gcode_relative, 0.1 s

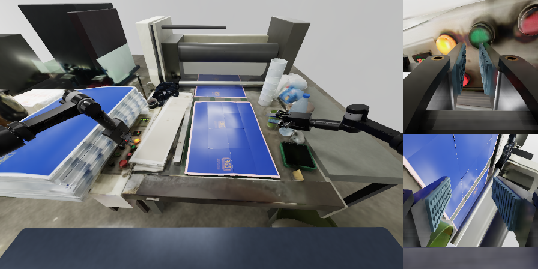R 774 -408 130, 68 63 -38, 2 50 87, 44. L 645 423 52, 36 9 -93, -88 37 -31, 15. Base. Camera 110 1 647, 71 0 -70, 0 -100 -1

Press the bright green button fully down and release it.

T1 G91 G1 X-1.8 Y0.7 Z4.9 A0.0 B0.0 C0.0 S57.1
T2 G91 G1 X-1.0 Y-0.3 Z5.8 A0.0 B0.1 C0.1 S39.4
